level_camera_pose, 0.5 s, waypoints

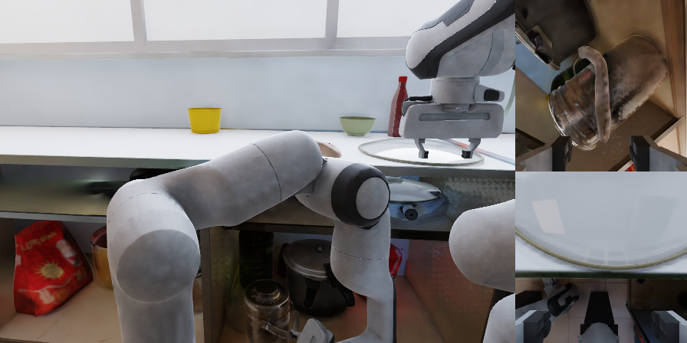R 422 142 673, 2 100 -2, 100 -2 -10, 78. L 84 676 680, -45 11 89, -50 80 -35, 47. Camera 839, 0 26 96, 100 0 0
R605535418502600498600498490078 L521669420455511589450580465047

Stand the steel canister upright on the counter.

L514672439470500595447583484047
